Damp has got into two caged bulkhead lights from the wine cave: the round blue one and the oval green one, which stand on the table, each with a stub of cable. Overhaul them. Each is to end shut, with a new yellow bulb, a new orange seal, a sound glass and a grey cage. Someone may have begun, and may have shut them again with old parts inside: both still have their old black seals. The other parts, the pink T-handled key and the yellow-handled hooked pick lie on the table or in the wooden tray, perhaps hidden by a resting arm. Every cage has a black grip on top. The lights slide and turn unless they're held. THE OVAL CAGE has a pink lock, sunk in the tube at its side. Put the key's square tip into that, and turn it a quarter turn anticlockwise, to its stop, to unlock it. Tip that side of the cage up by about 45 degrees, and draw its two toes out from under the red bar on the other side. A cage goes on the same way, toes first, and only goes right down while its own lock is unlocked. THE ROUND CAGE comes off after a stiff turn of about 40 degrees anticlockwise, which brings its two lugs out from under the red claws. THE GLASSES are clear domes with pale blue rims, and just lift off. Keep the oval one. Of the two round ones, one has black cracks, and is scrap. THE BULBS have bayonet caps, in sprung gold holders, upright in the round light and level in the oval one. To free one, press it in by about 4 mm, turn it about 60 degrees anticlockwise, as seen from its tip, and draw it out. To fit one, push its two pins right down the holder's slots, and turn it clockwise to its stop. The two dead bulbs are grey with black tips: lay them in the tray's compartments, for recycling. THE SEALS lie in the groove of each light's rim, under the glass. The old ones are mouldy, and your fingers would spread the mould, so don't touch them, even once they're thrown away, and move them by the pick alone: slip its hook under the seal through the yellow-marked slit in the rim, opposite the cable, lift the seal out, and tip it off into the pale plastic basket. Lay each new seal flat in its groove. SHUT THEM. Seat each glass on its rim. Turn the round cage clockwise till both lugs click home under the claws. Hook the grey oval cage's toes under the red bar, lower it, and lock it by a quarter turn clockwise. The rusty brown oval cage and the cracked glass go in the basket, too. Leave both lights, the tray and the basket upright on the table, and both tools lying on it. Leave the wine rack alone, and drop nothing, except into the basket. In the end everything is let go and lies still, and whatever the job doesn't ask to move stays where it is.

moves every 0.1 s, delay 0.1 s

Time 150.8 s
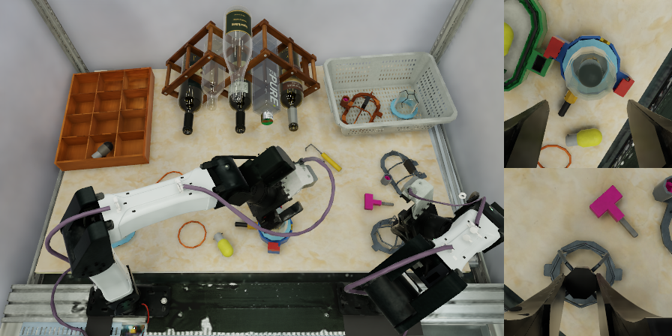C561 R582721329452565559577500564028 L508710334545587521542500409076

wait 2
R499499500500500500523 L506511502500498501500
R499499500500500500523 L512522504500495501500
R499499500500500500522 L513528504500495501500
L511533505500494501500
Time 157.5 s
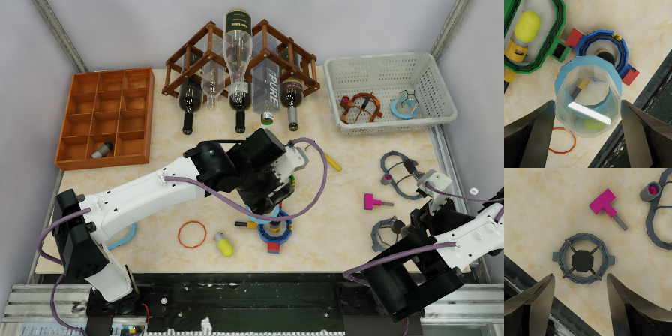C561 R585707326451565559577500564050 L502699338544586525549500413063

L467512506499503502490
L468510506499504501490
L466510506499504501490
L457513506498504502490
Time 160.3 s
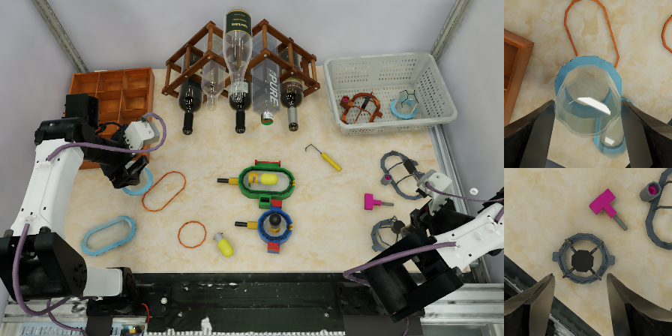C561 R585707326451565559577500564050 L422701359539587529550506414063

L462522505495504495490
L466524504495506495490
L469525504496506494490
L469526504496506494490
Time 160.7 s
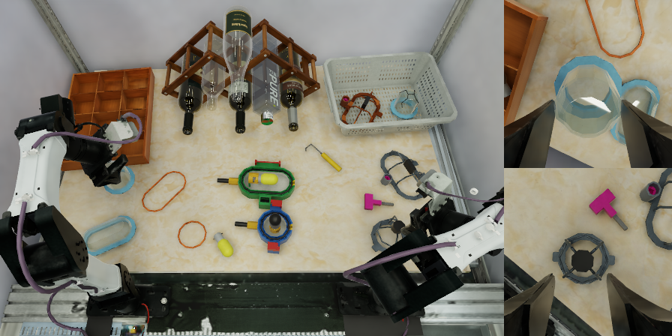C561 R585707326451565559577500564050 L408706362538588528550506414063

L469527504496505493490
L469527504497505493490
L483522501497504493490
L489524500497504493490
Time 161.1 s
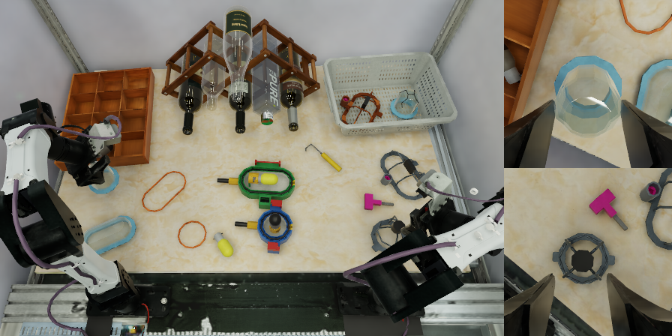C561 R585707326451565559577500564050 L395712365538589527549505413063

L494525500497504493490
L494526501498503493490
L497528499497502492490
L501526498498501493490
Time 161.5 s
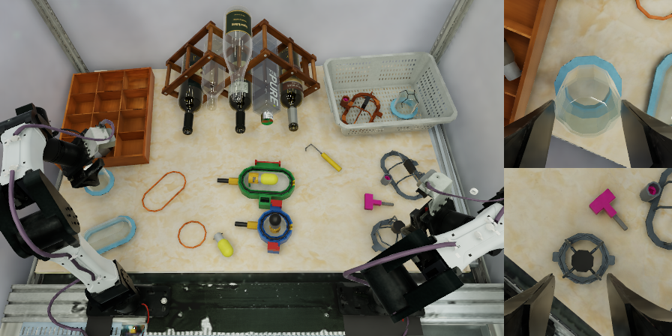C561 R585707326451565559577500564050 L390716366538589525547505412063

L506526496498501492490
L509527493497501492490
L510525491495501491490
L510525491495500491490
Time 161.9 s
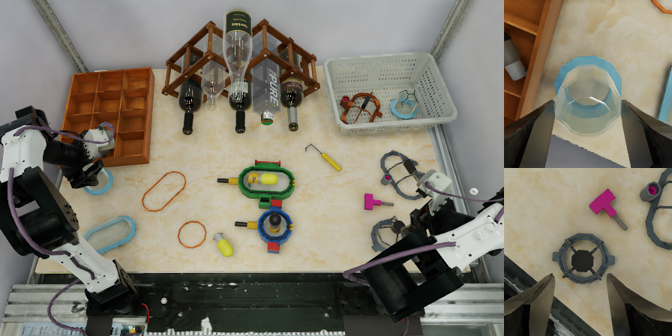C561 R585707326451565559577500564050 L389719367537589527546508412063

L510525491495500491490
L511526490495500491490
L511527489495500491490
L511524489495500491490
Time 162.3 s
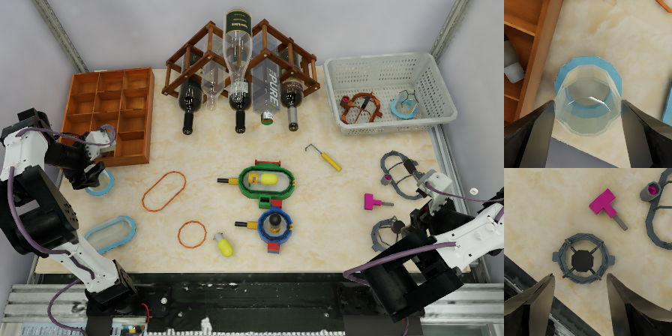C561 R585707326451565559577500564050 L388721368537589528546508412063

L511522489495500491490
L511519489494500491490
L511518489494500490490
L512518488494500490490
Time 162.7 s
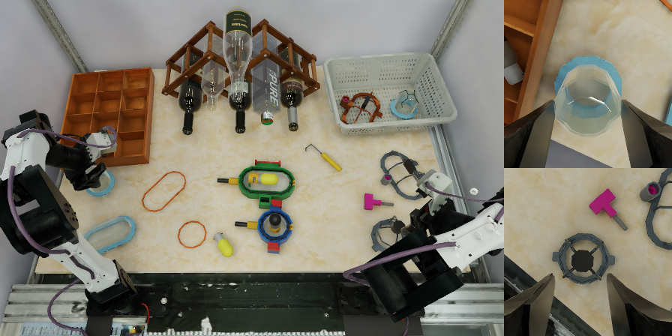C561 R585707326451565559577500564050 L388723368537589528546509412063

L512517488494500490490
L511515488495500492490
L509509491496500494490
L506503495498500496490
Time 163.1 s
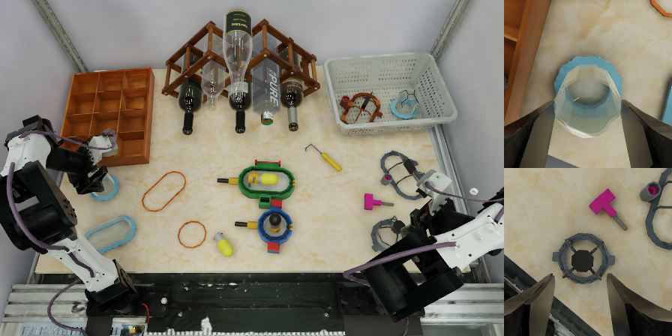C561 R585707326451565559577500564050 L390727366542587525547503412063

L503499498
hold
hold
hold
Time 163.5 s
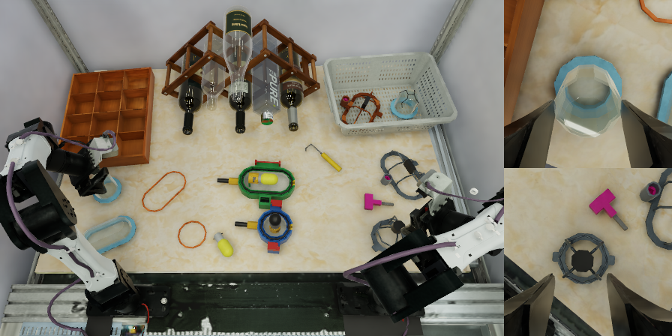C561 R585707326451565559577500564050 L391727365544586524547500412063

hold
L498499501
L498499501
L498499502
L498499502
L498499502
L498498502
L498498502
L499499502
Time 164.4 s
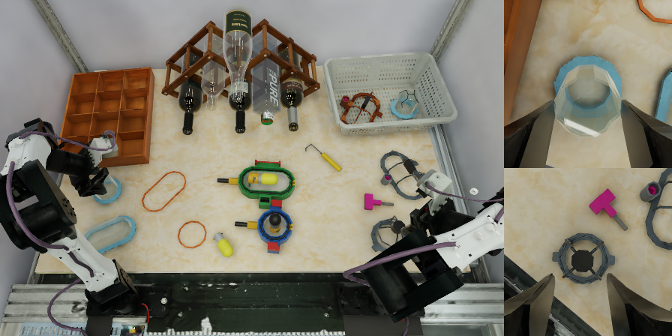C561 R585707326451565559577500564050 L391727365545586523547500412063

hold
hold
hold
L500500500500500501515
L500500500500500501515
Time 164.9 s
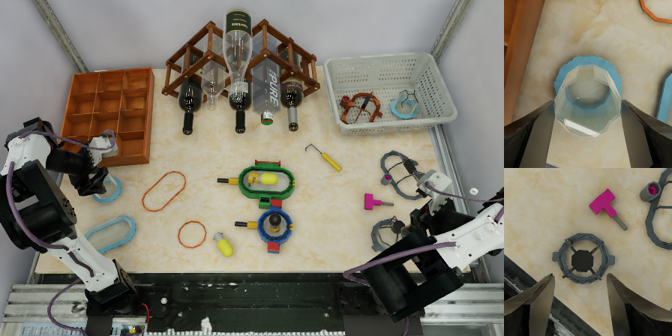C561 R585707326451565559577500564050 L391727365545586524547500412063

L500500500500500501515
hold
hold
hold
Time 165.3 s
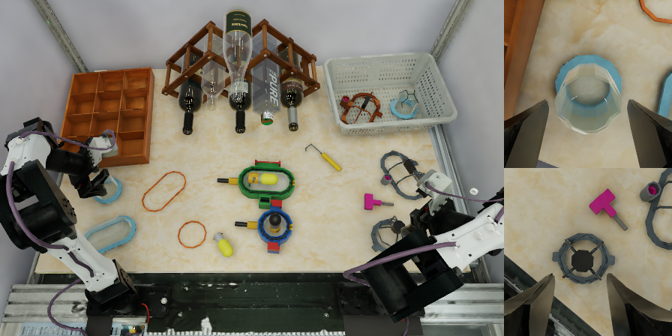C561 R585707326451565559577500564050 L391727365545586524547500412077

hold
L499492498
L499484498
L496466496
L494450493
L511457486501501498500
L528472479501501496500
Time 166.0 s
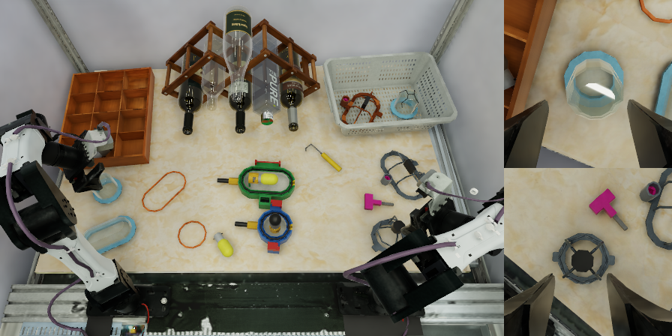C561 R585707326451565559577500564050 L390719367544586525547502412077

L545489474500502493500
L541498480499501492500
L543500485500501491492
L543501488502499491492
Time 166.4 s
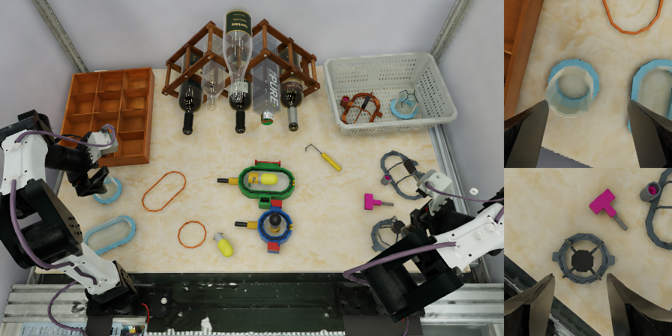C561 R585707326451565559577500564050 L398714360546585525545502411077

L550502486503499491494
L541499491504499492500
L540497495505499492500
L540499495504498491500
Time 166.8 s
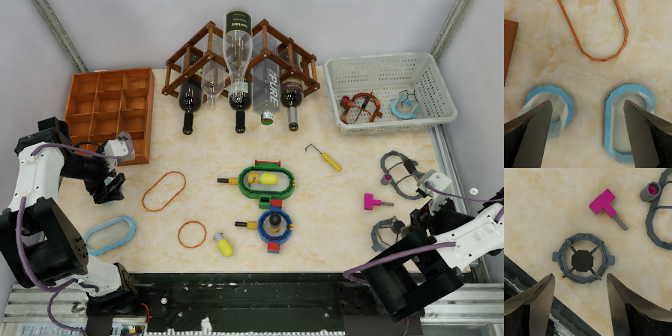C561 R585707326451565559577500564050 L410714355550583525544501410070

L548503491503499491500
L540500493503499491500
L539498494504498491493
L540499495503497491493
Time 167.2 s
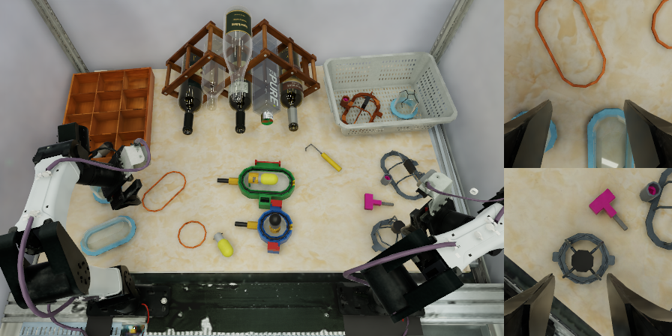C561 R585707326451565559577500564050 L422715352554580527543501410069

L547502491503498490495
L540500494503499491500
L538499495503498491500
L540500496503497491500
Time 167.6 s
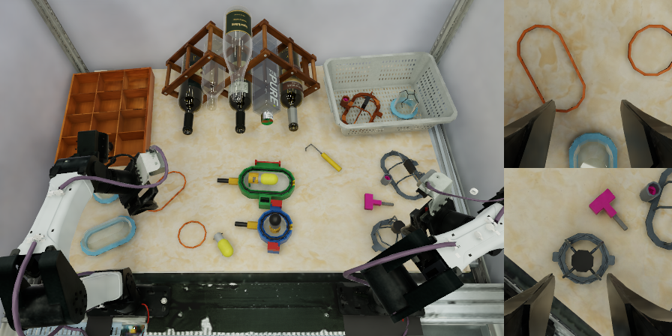C561 R585707326451565559577500564050 L433715348558576528543501410064

L547502492503498491500
L537500495503498492500
L534499498503496493493
L535500500503495493493
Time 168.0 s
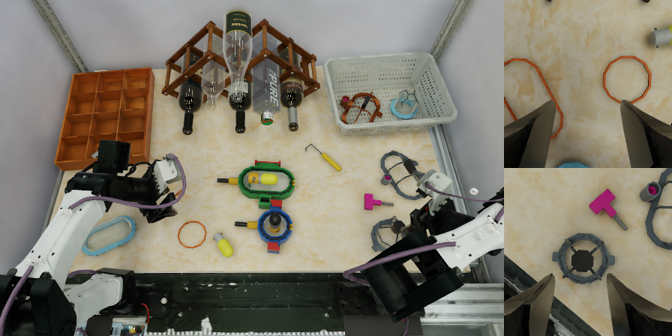C561 R585707326451565559577500564050 L446715344564571528540500409063

L542503495503496493495
L534501498503496494500
L532499502504494494500
L535499503505494494500
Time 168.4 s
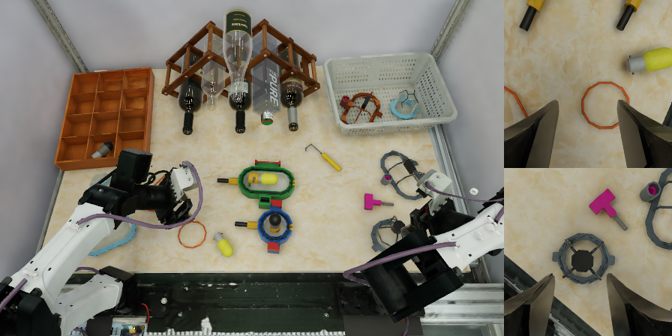C561 R585707326451565559577500564050 L457716340568568527539498408057

L542500499505495494500
L534499501505495494500
L533496505505493493493
L536496505506493492493
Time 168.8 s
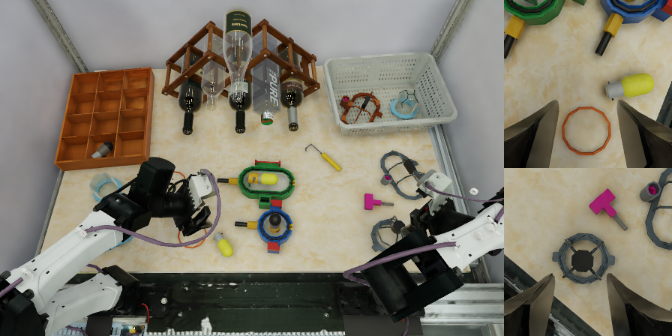C561 R585707326451565559577500564050 L469717336571565527538498407056

L544497501506494492495
L536499502505495493500
L535498504505493493500
L536497505505493492500
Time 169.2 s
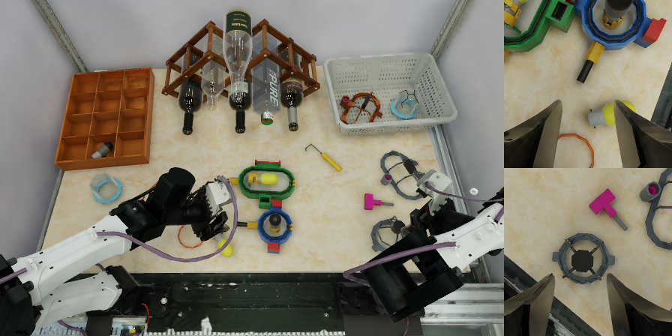C561 R585707326451565559577500564050 L480717333573562528537498407051

L541496502506494492500
L538497501505495492500
L531495505505494492493
L527492507505494491493
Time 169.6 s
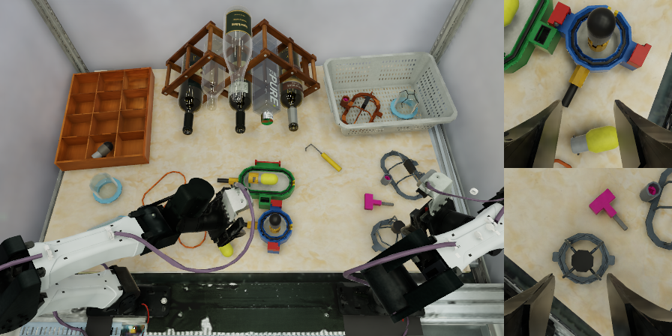C561 R585707326452565559577500564050 L490719330575560530538499407050

L524491507505495492495
L522491506505496492500
L519491506505496493500
L518490507505496493500
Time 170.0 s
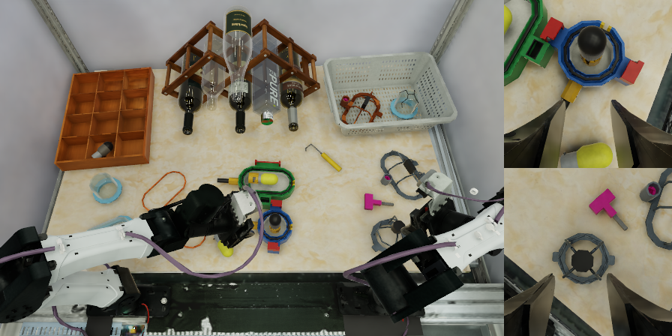C561 R585707326452565559577500564050 L495719329576557532539499408044

L517490507504496493500
L517490506504497493500
L518489506504497493500
L516488506504497493500
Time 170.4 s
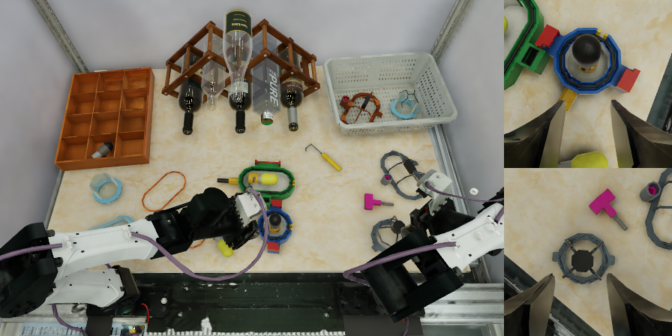C561 R585707326452565559577500564050 L497720328576556532540499408044

L513488507504497494500
L511487508504497494500
L510486508504497494500
L511487508504498494500
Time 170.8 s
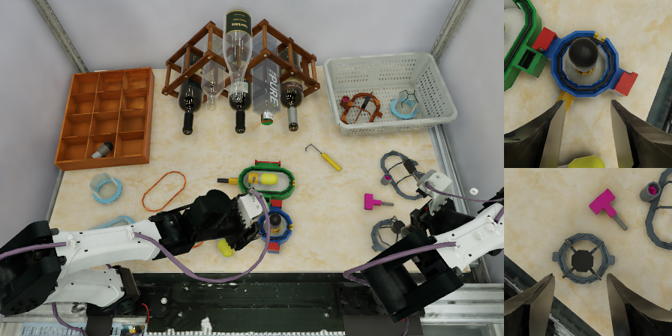C561 R585707326452565559577500564050 L498720328576556533540500408044

L511487507503498494500
L510488507503498494500
L507490505502499496500
L505492503502499497500
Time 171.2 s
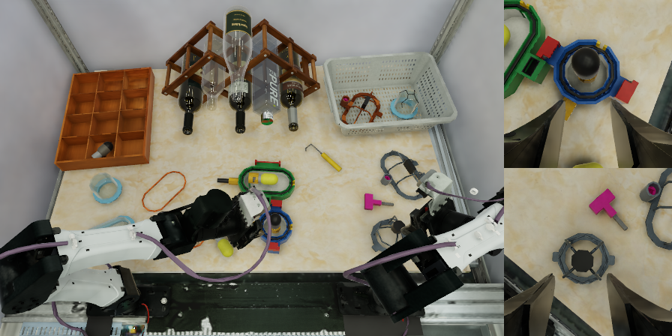C561 R585707326452565559577500564050 L500718329578553535541500409044

L502496502
hold
L499502500
L498502499
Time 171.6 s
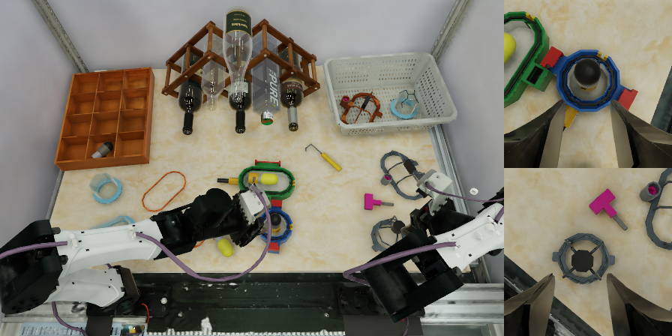C561 R585707326452565559577500564050 L502716330579550536542500409044

L498502499
L498502499
L498502499
L498502499
L499502499
L498502499
L499502499
L499502499
L499502499
L499502499
L499502499
L499502499
hold
L507508504
L513513507
L517517509
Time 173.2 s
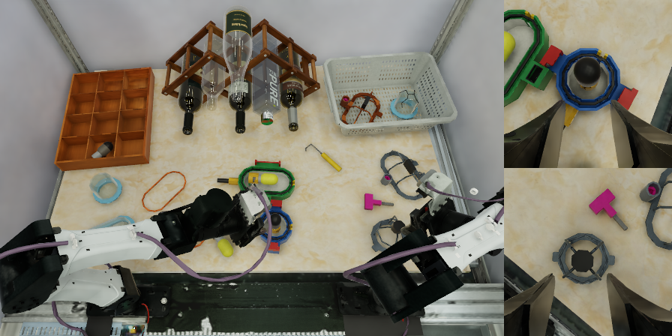C561 R585707326452565559577500564050 L502718330578551536542500409044

L516507509
L519496510503501495500
L521489511503501493500
L521491511503501493500
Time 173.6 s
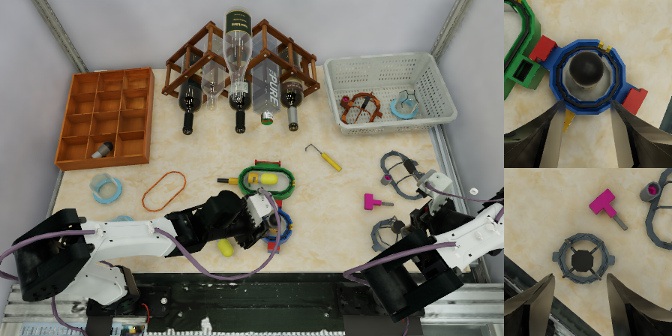C561 R585707326452565559577500564050 L504725331576555535542500409044

L516493509503501495500
L513494507502501495500
L514492507502501495500
L516493508502501495500
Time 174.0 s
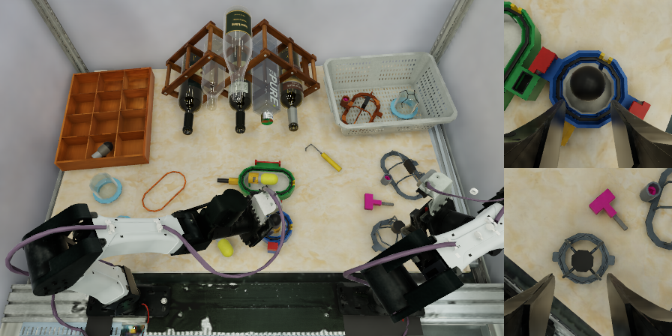C561 R585707326452565559577500564050 L506726332576554535542500409044

L516494508502501496500
L515494507502501496500
L512493506502501496500
L510492505502501496500
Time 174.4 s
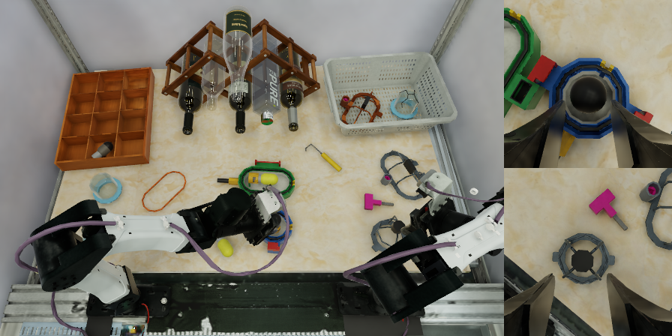C561 R585707326452565559577500564050 L509727334576554535542500409044

L508491504502501496500
L508491504502501496500
L508491504502501496500
L508491504502501496500
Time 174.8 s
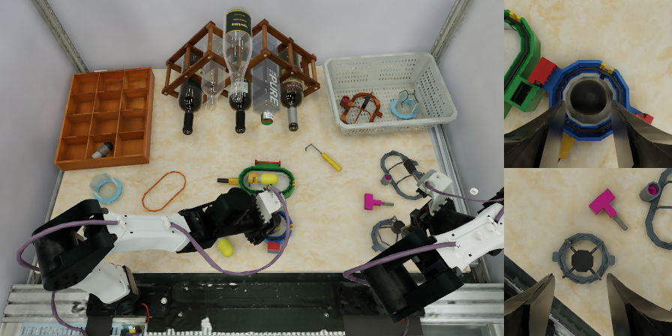C561 R585707326452565559577500564050 L509727334577554535542500409044

L507492503502501497500
L505495502
L502498501
hold
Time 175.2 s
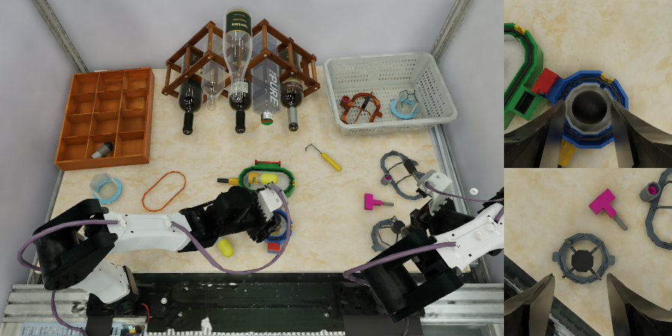C561 R585707326452565559577500564050 L511725335578550536542500409044

hold
hold
hold
hold
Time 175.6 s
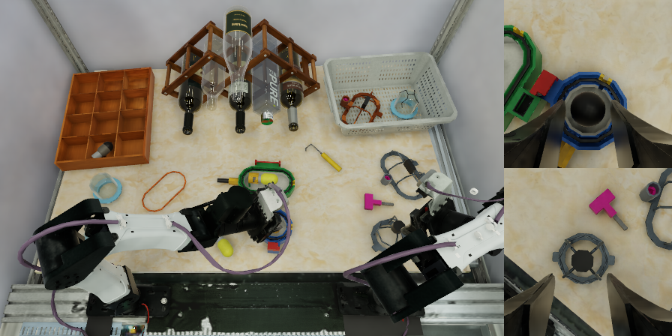C561 R585707326452565559577500564050 L511725335579550536541500409044

L499501500500500500460
L499501499500500500460
L499501499500500500469
L499501499500499500469
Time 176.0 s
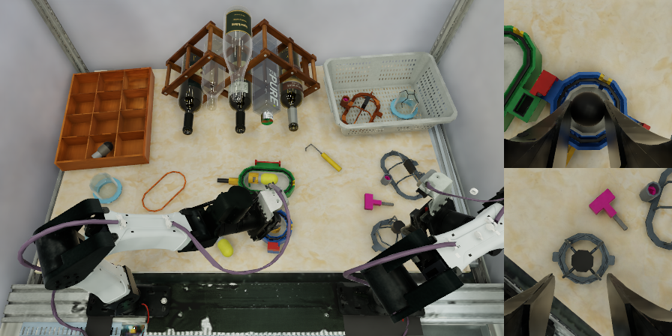C561 R585707326452565559577500564050 L511725335579550535541500409031

L499501500500499500469
L497508499499499501490
L495515498498499502490
L493521497498499503490
L490528496497499505490
L488529495497492506490
L487528496496486507490
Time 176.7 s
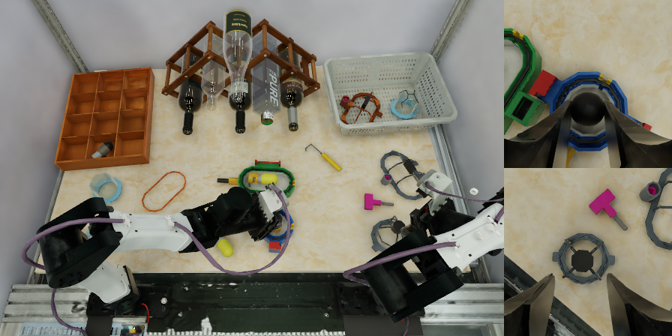C561 R585707326452565559577500564050 L512725335580548536541500409031

L486526496496479507490
L484526497495474508490
L483526497495470507490
L483525498494469507490
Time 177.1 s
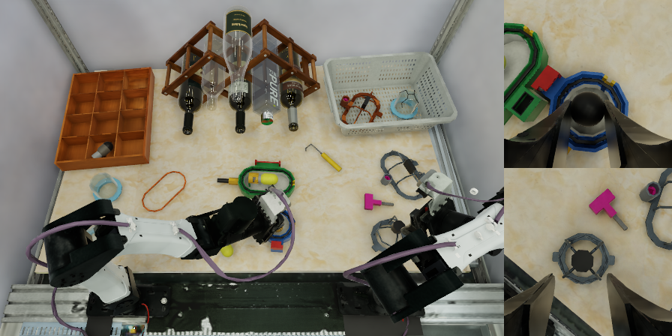C561 R585707326452565559577500564050 L513725335574546549555502416031

L483524498494468507490
L482524499493468507490
L481523498493467508490
L480523498494468507490
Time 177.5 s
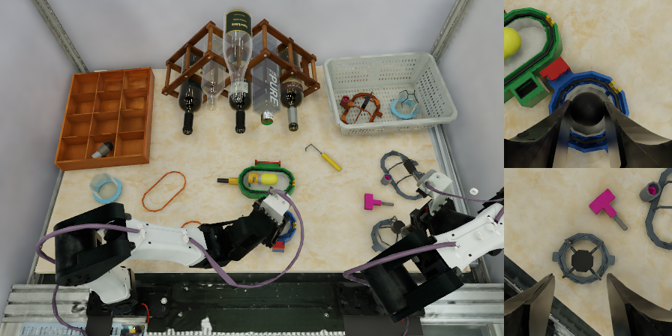C561 R585707326452565559577500564050 L513725336558546567575501434031

L480522498494468507490
L479521497495468507490
L479521497495468507490
L478520496495468506490
